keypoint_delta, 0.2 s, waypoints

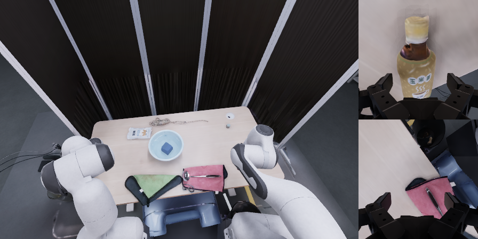R 355 892 395, 0 100 1, -49 1 -87, 85. L -577 1082 530, -35 91 22, -53 1 -85, 85. Camera 1149, 0 78 62, 100 0 0

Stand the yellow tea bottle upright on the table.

R501500500502501503497500496 L482547516494499496499500504
